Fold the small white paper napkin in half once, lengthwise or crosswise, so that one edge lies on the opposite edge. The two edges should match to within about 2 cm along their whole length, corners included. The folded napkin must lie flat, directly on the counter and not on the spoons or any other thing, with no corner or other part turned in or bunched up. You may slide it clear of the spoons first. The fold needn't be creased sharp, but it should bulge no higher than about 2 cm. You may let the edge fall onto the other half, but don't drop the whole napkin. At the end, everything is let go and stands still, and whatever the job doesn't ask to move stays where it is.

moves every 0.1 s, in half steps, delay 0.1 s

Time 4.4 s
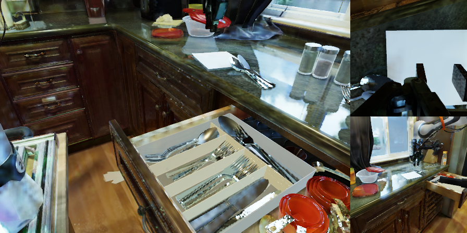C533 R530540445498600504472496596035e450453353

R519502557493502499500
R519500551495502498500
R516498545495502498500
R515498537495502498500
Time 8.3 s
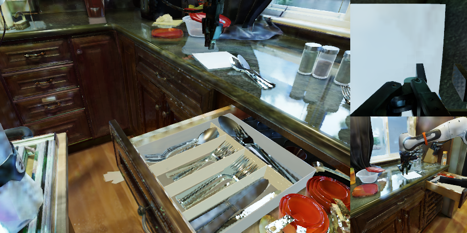C533 R533562469498600499472501596035e462478374

R511518510
R510512508
R510506508
R510502508
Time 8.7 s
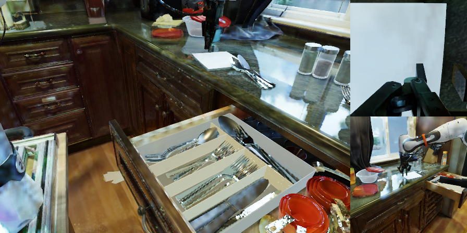C533 R533564469498600499472501596035e463479374

R510500507
R510500507
R507502506
R505502502
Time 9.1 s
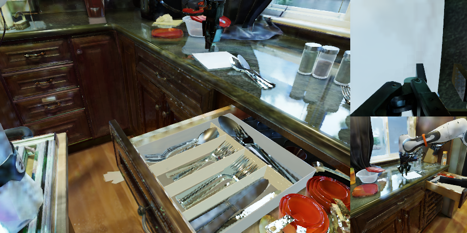C533 R534564470499600500472500596035e463479374

hold
hold
hold
hold
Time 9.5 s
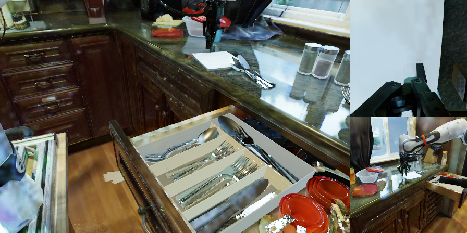C533 R535564470500600500472500596035e463480375

hold
R497506499
R496510502
R496514502
R496518500
R497518499
R497518497
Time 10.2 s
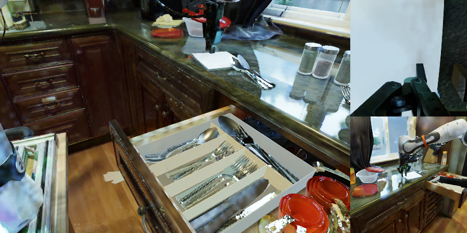C533 R535565471500600500472500596035e463480375

R497516497
R500500500
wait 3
R500500500500500500466
R500500500500500500466
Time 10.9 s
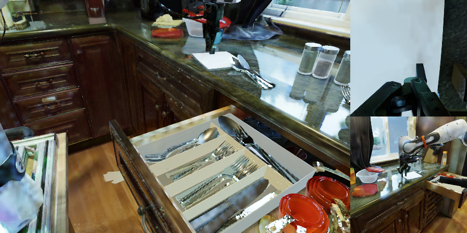C533 R535566471500600500472500596034e463481375

R500500500500500500469
R497502499500500500478
R496502500500500500487
R497502499500500500492
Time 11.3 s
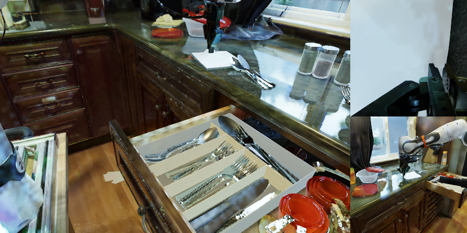C533 R535566471500600500472500596009e463481375

R497502499500500500492
R499502498500500500492
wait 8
R497488503514500507492
R494474511529498511492
R490456518542498516492
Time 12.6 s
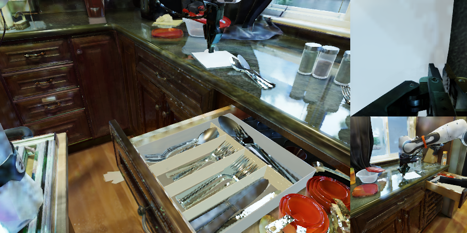C533 R535566472500600503473497596009e463480374

R484438518548494520492
R480422518552494518492
R476412520552494518492
R473412519553492516492
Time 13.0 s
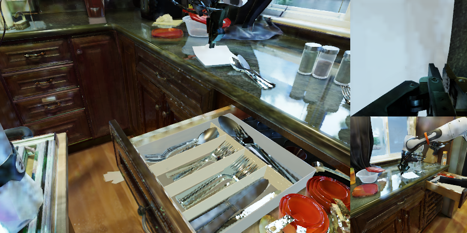C533 R536561477493596527476472593009e465474368

R473416519553492516492
R475428513552492514492
R479436507552494514492
R483452501538494507492
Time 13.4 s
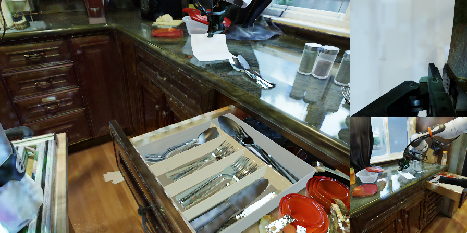C533 R534552480485585551479447582009e466469360

R488462497523494503492
R487468499513494499492
R487466506510494498492
R488466508508494499492
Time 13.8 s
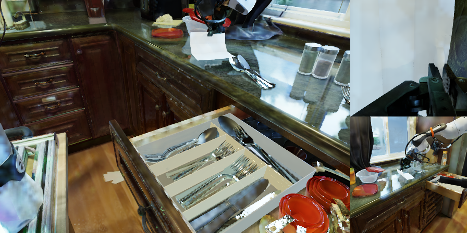C533 R534551479482579559481438576009e468467356

R492466506508494499492
R496470502505494498492
R498480496
R498492496
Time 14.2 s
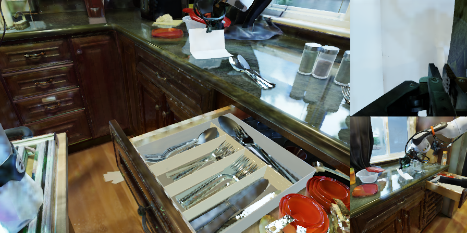C533 R533547480482577561479436574009e467466355

R497500497
R496504500
R496504500
hold
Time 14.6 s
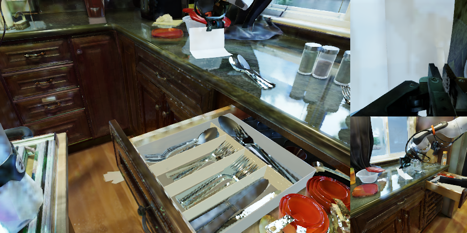C533 R532546480482577561478436574009e467465354

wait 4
R503500503
R503500503
R503500503
R503500503
R503500503
R503500503
R503500503
hold
hold
R508500483512500503492
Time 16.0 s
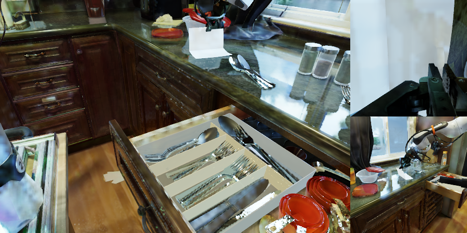C533 R532546480481577561478436574009e467465354

R513502466523500507492
R518506443525500506492
R520514427520502504492
R514518424510502502492
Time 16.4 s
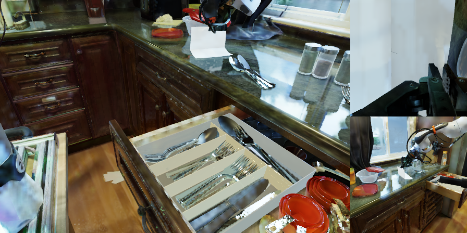C533 R535546476479569569480428567009e469465350

R504518426
R496520432
R492520433
R487514451
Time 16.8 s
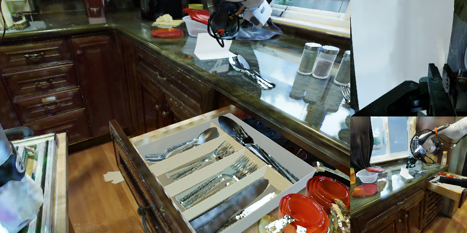C533 R540549466478566572482425564009e471464345

R486518454
R486520458
R486522460
R487516466
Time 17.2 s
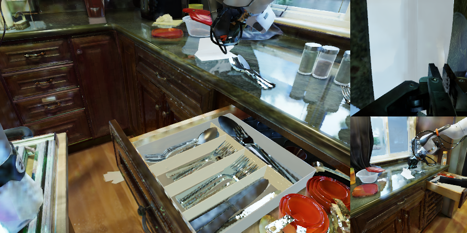C533 R541552461478566572482425564009e471464343

R487516471
R486514473
R487516475
R488516474
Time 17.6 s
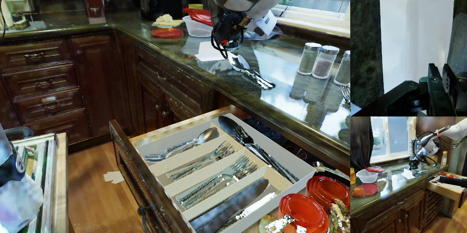C533 R541554458478566572482425564009e471464342

R489518476494500496492
R491518475494500496492
R491514480494500496492
R492512482496500495492
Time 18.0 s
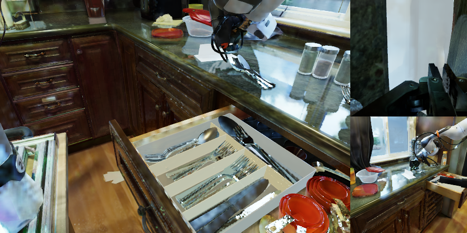C533 R541556457478566571482425564009e472464341

R492510482496500495492
R493510484496500495492
R493508484
R493508485
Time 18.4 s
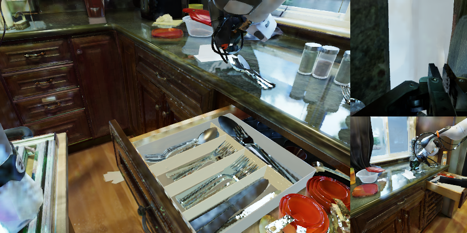C533 R541556456477567571481425564009e472464341

R493506485
R497502488
R496502491
R498500495
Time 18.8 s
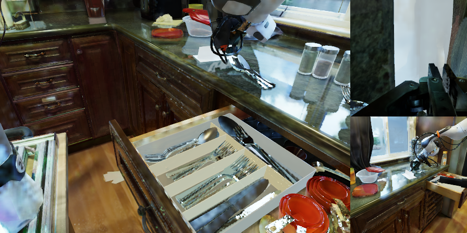C533 R540557455478568570480426565009e471463341

hold
hold
hold
R503500503
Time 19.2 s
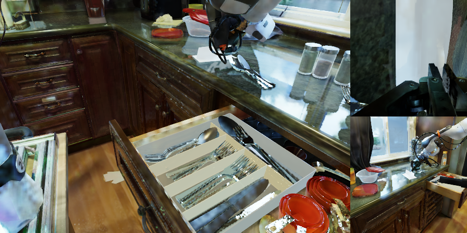C533 R540557454479568570480427565009e470462341

R502500504
R502500504
R502500504
R502500504
R502500504
R502500504
R502500504
R502500504
R502500504
R502500504
R502500504
R502500504501500502519
R502500504501500502519
R502500504501500502518
R502500504501500502509
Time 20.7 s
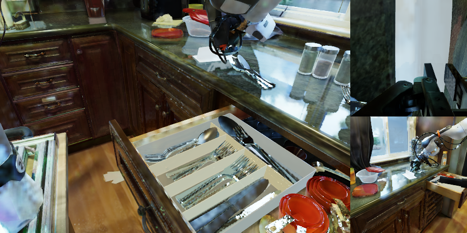C533 R540557454479568570480427566018e470462341

R502502504
R500502504
hold
hold
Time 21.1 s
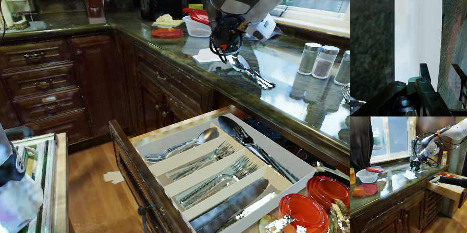C533 R540557454479568570480427565028e470462341

hold
hold
hold
R503482483
